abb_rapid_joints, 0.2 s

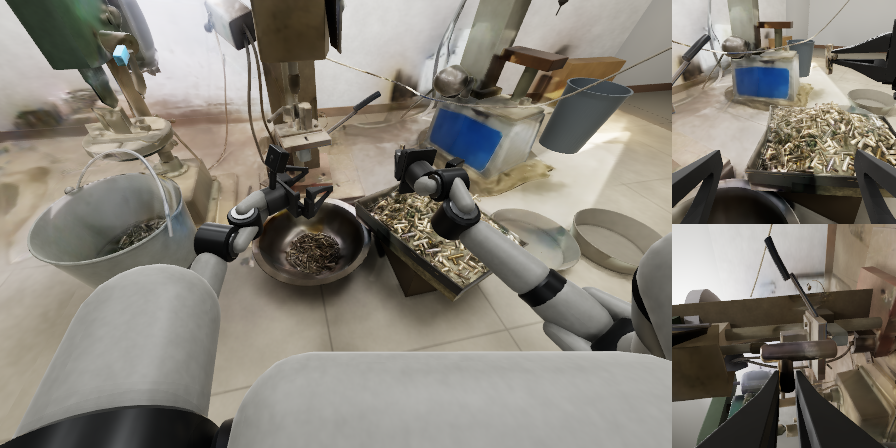R joints -10 38 -29 -127 120 -28 17, 609 -97 554, 97 24 -9, -10 2 -99, 10. L joints 14 29 6 -133 25 21 -40, 545 102 524, 64 -77 -3, -77 -64 0, 89. Torso joints 149. Base. Camera 65 60 876, 70 -1 -72, 0 -100 1
T_ROB_R: MoveAbsJ [-9.9,37.6,-29.5,-126.6,120.0,-28.2,17.3], vmax, fine, tool0;
T_ROB_R: g_MoveTo 10.2;
T_ROB_L: MoveAbsJ [14.0,29.2,5.9,-132.9,25.5,21.3,-40.4], vmax, fine, tool0;
T_ROB_L: g_MoveTo 89.4;
Set_torso [149.2];
Set_base [0.0,0.0,0.0];

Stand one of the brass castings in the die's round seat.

T_ROB_R: g_MoveTo 0.0;
Set_base [9.8,-2.9,1.1];
